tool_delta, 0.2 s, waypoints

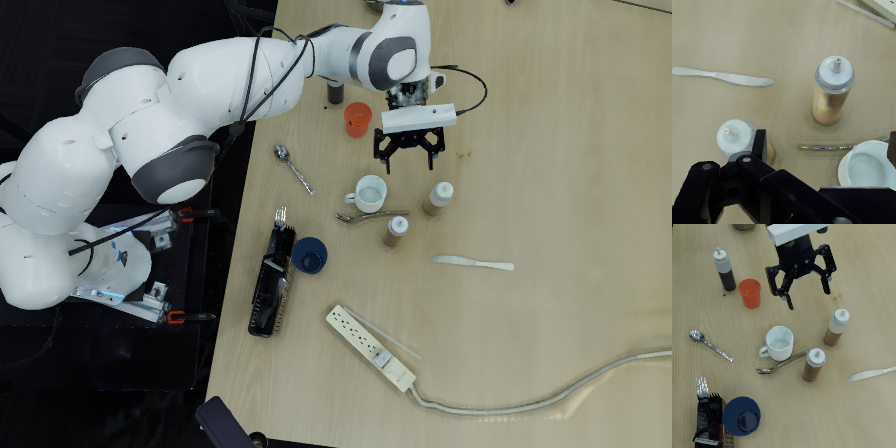R 161 933 355, 13 78 -61, -99 11 -7, 87. Camera 1166, 0 97 24, 100 0 0

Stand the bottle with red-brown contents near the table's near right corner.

R454453527516507471500
